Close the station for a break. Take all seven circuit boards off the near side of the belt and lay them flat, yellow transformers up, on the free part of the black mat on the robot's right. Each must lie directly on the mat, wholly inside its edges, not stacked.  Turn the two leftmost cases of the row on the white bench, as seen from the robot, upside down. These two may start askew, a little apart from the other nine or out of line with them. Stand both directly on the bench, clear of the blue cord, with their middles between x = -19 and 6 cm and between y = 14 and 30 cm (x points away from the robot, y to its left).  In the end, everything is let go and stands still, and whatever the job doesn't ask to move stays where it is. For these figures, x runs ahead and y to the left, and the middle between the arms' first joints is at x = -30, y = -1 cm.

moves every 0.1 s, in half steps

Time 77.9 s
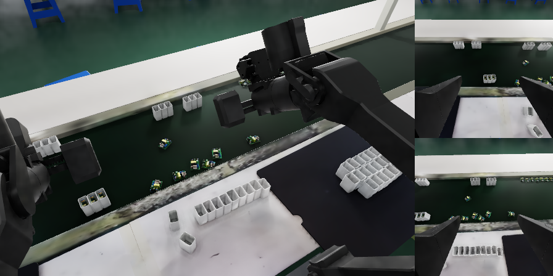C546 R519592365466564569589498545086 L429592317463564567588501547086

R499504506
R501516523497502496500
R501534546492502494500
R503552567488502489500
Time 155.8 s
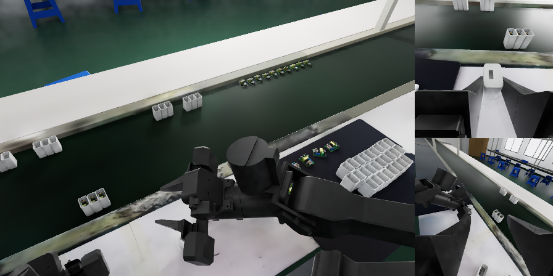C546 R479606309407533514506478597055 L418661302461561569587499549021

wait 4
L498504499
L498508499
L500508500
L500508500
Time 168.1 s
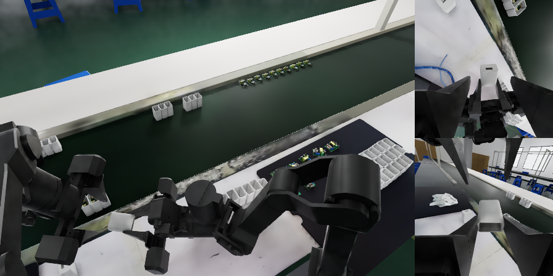C546 R455634315402517508505484599033 L448623313526594521510476597059

R484478501 L517482511481488488500
R496494500 L507494504495496497500
hold
hold
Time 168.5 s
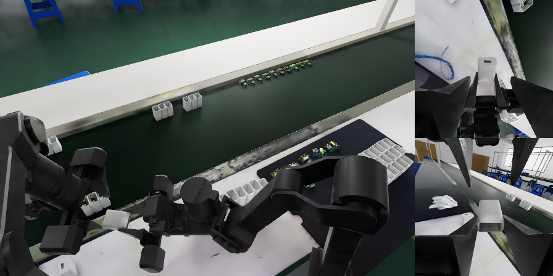C546 R454632315402516508505484599033 L449622314529594517505481598059

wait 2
R496490498502500505500
R496484495502498508500
R496480495502498508500
R497484496502500508500
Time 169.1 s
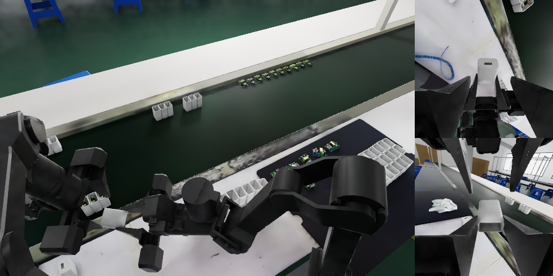C546 R454630314401512507505483598033 L449622314529594517505481598059

R497486496503500506500
R499488497502500505500
R498490499502500505500
R498488499
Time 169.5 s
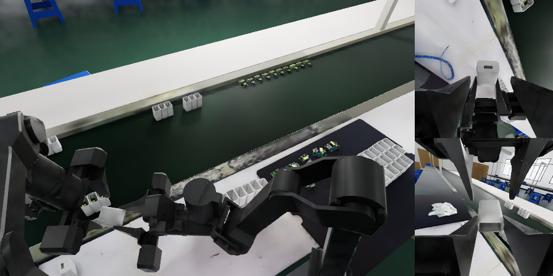C546 R453627314401507507506481598033 L449622314529594517505481598059

R498488499503500504500
R498490499503500504500
R500490500502500505500
R500490500502500505500
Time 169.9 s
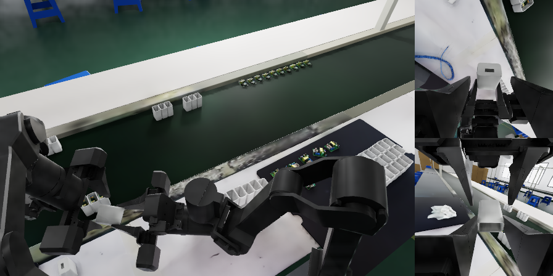C546 R453625314400504507507480598033 L449622314529594517505481598059

R498490499
R498492499503500504500
R500492500
R500490500502500505500 L500500500500500500489
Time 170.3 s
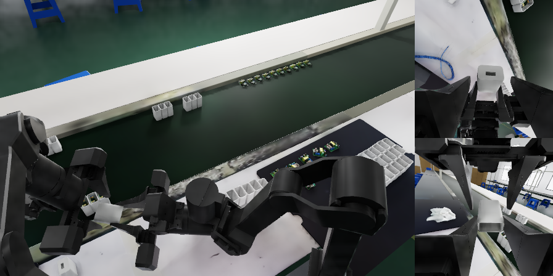C546 R453623314400502508507479598033 L449622314529594517505481598056

R499490502 L500500500500500500489
R498490499502500505500
R500492500
R500496500 L500500500500500500479
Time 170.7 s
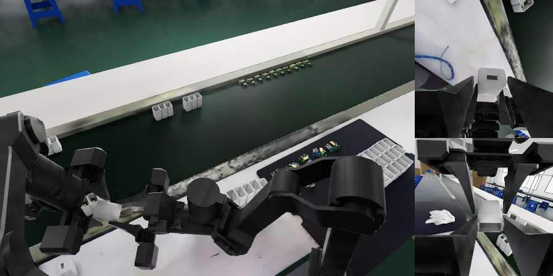C546 R453622314400499508508478597033 L449622314529594517505481598043

L500500500500500500479
L500500500500500500492
L500500500501500498495
L500500500500500500495
L500500500500500500495
L500500500500500500505
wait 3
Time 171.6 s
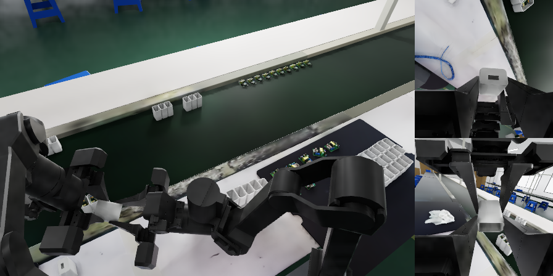C546 R453622314400499508508479597033 L449622314529594517505481598034

R500498500500500500525
R500496500500500500525
R500498500500500500515
hold
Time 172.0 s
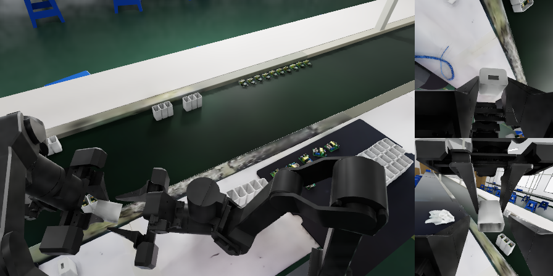C546 R453622314400499508508479597058 L449622314529594517506481598034

R510492498
R522488498
R528488499
R522490501
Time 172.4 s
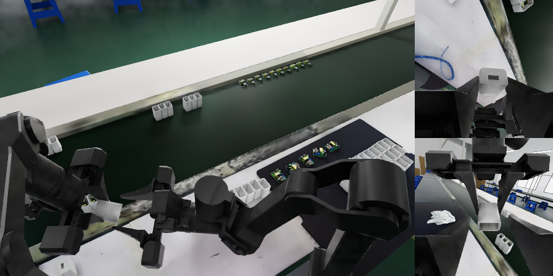C546 R456619314400499508508478597058 L449622314529594517506481598034

R540480494499502486500
R558468488498506474500
R570466487498508465500
R570462487498508465500
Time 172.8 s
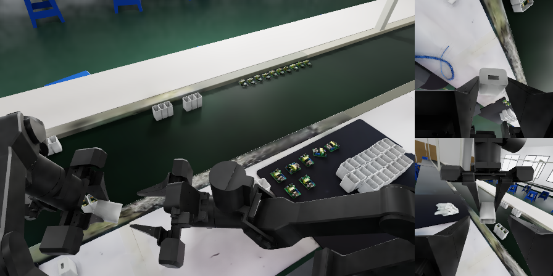C546 R468613311402516511507479597058 L449622314529594517506481598034

R570460487497506467500
R571462486497506467500
R543476491499504481500
R515492497501502494500
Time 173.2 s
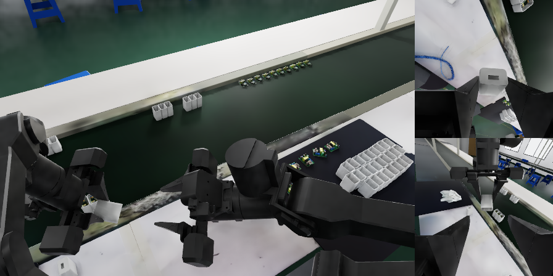C546 R478607309407533514507478597058 L449622314529594517506481598034

hold
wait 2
L499502502
L498508504502504501500
L494514508504506505500
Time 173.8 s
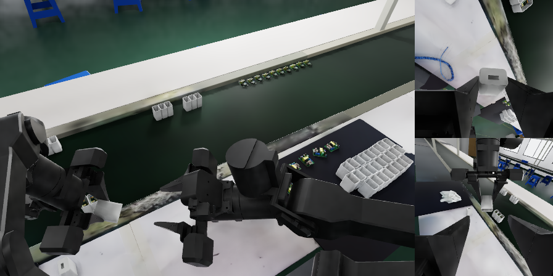C546 R478606309407533514507478597058 L449623315528594517507480598034

L489524512507508508500
L485532515510510512500
L484538517512514515500
L482542517514516516500
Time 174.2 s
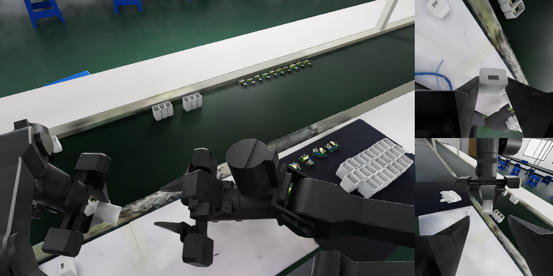C546 R478606309407533514507478597058 L446629318522595522517474595034

L481546519515516519500
L479548518516518522500
L479550518517520523500
L480552517516520525500
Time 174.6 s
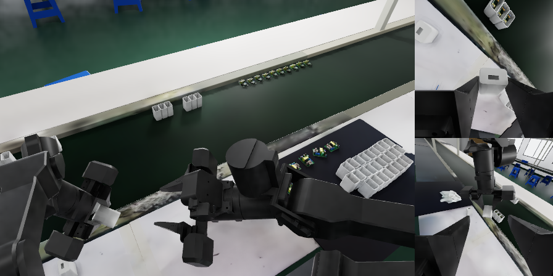C546 R478606309407533514507478597058 L442639321511594531533467588034

L480552517517520527500
L480550512516520529500
L482548509518522530500
L483546507517520532500
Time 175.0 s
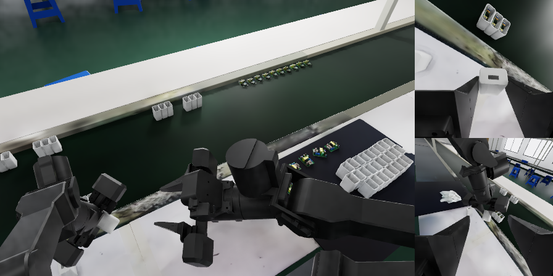C546 R478607309407533514507478597058 L438650323498591542552466578034

L486544501516520533500
L488538498514518533500
L490534493514518533500
L489528490514516533500
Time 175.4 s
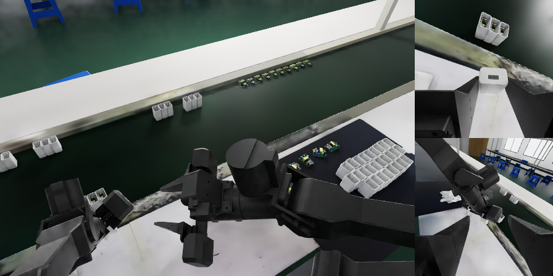C546 R478607309407533514507478597058 L436657323485584552569471566034

L492524485513516532500
L496520482511514531500
L497516480511512531500
L498510478510510528500
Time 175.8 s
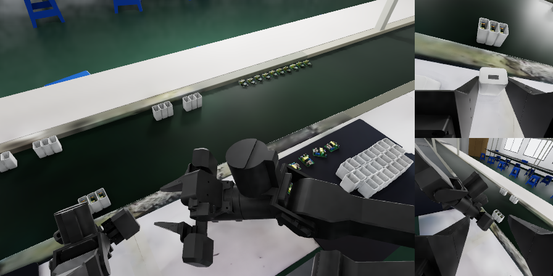C546 R478607309407533514507478597058 L435661320475576560579481558034

L499506477508510527500
L501504478507508524500
L501502478508508523500
L501498478508506520500
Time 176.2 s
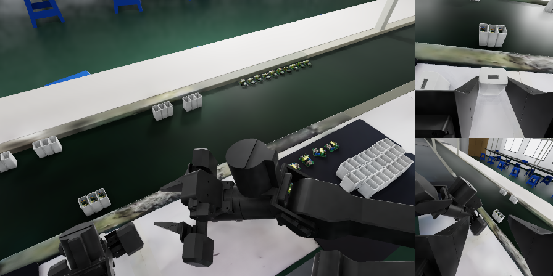C546 R478607309407533514507478597058 L435661315466566567586493551034

L501498480505504516500
L501498485502502513500
L501498489502502510500
L502498492502502505500
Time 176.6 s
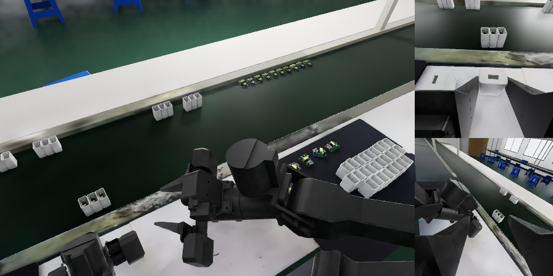C546 R478607309407533514507478597058 L435661312462561569587499549034

hold
hold
hold
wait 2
L500504500
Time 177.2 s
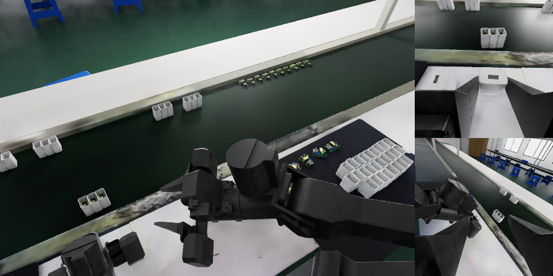C546 R478607309407533514507478597058 L435661312461561569587500549034

L500508500
L500510500
L500508500
L500508500
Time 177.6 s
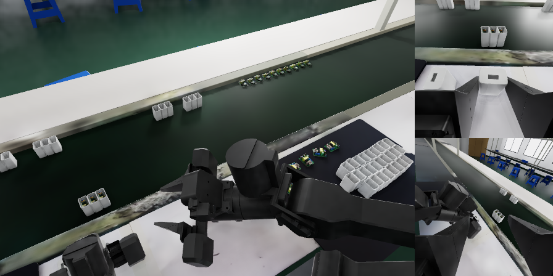C546 R478607309407533514507478597058 L435662312461561569587500549034

L500510500
L500510500
L500508500
L500508500
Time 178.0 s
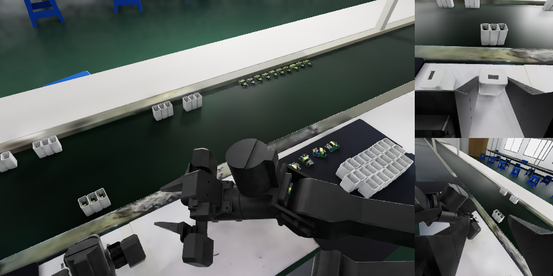C546 R478607309407533514507478597058 L435664312461561569587500549034

L500510500
L500510500
L500508500
L499506502
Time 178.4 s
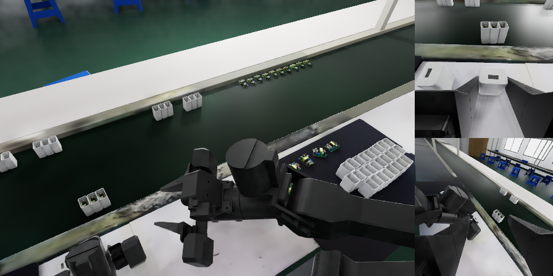C546 R478607309407533514507478597058 L435666312461561570587500549034

L500508500
L500512500
L500500500
L500500500500500500500
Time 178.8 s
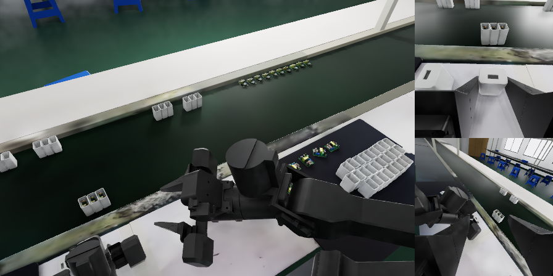C546 R478607309407533514507478597058 L435666312461560570587499549034

hold
hold
L501502498498500499521
L501502498498500499521
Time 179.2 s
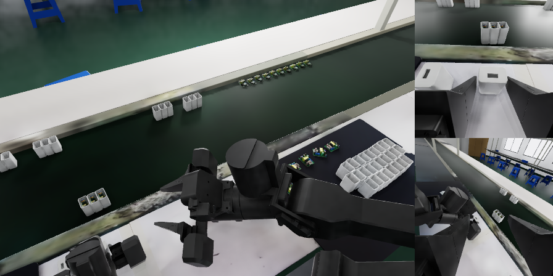C546 R478607309407533514507478597058 L435666312461560570587499549049

L500502500500500500513
hold
hold
hold
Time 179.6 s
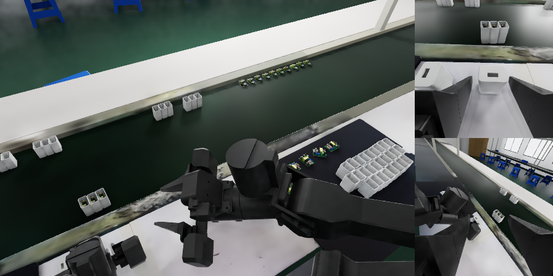C546 R478607309407533514507478597058 L435666312461560570587499549054

hold
hold
L507486488
L512472477
L524450454
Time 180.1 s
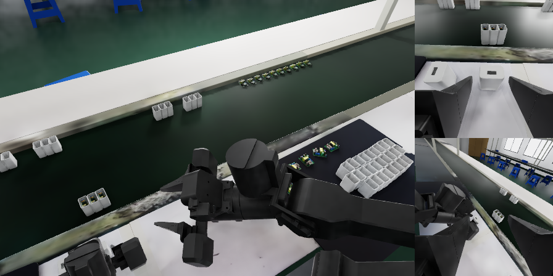C546 R478607309407533514507478597058 L437662309461559571587499549054

L535432439
L524456459
L507488486
L497496501
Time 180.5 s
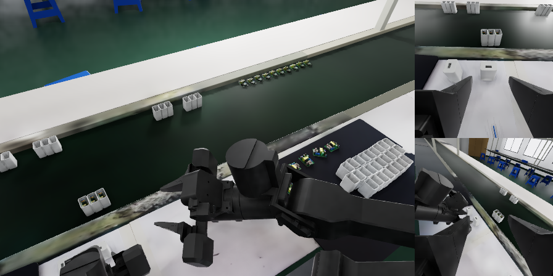C546 R478607309407533514507478597058 L441655302461560570587500549054

hold
hold
hold
hold
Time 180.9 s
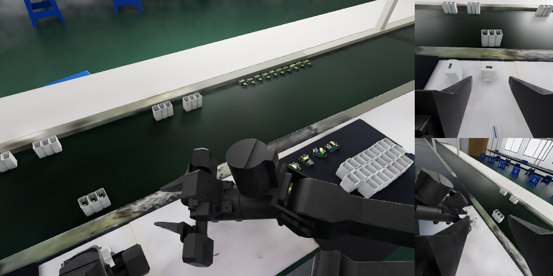C546 R478607309407533514507478597058 L440654302461560570587500549054

hold
hold
hold
hold
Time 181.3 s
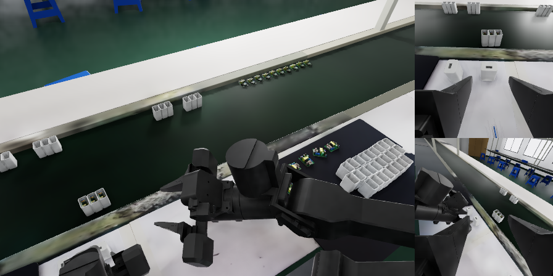C546 R478607309407533514507478597058 L440654302461560570587500549054

hold
hold
hold
hold
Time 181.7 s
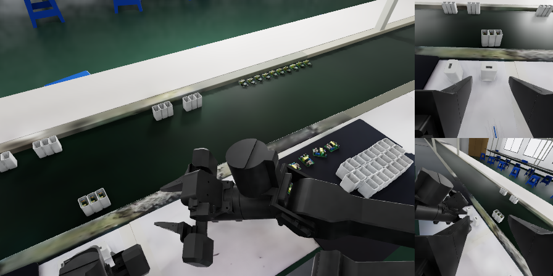C546 R478607309407533514507478597058 L440654302461560570587500549054

hold
hold
hold
hold
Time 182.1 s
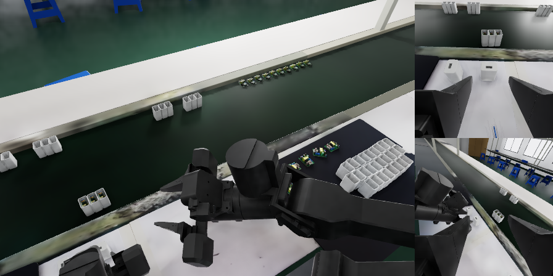C546 R478607309407533514507478597058 L440654302461560570587500549054

done
